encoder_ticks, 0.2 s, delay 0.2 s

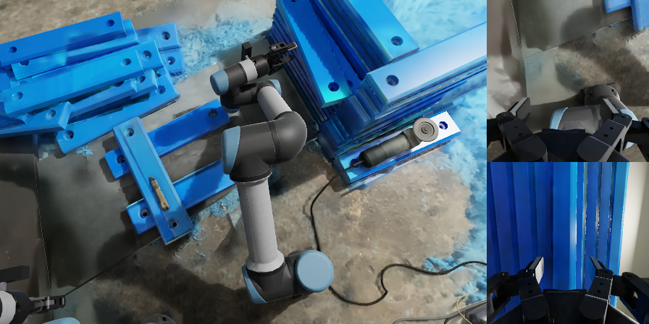R joints -192 -37 77 -212 -163 -83, 689 -516 245, 9 -100 -4, 0 -4 100, 56. L joints -184 -131 110 -68 -90 8, 190 393 360, -3 0 -100, -20 -98 1, 85. Camera 66 -71 1209, 30 -13 -94, -39 -92 0
-131,1624,2923,-368,191,1107,56,-41,559,3299,1279,1024,2138,85

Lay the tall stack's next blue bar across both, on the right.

-136,1627,2922,-369,195,1105,56,-41,559,3299,1279,1024,2138,85
